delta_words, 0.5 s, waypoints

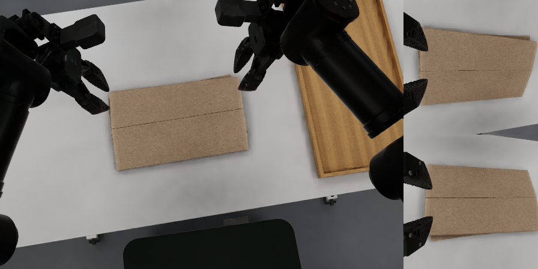R 85 863 323, -33 90 -29, -14 26 95, 44. L -215 866 278, 41 89 -19, 14 -26 -95, 45. Camera 996, 0 98 22, 100 0 0

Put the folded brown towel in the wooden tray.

R right 14 down 22 near 18 tipaway 19 ccw 22 tipleft 8 open 1 L left 22 up 4 near 15 tipaway 7 tipleft 1 close 1
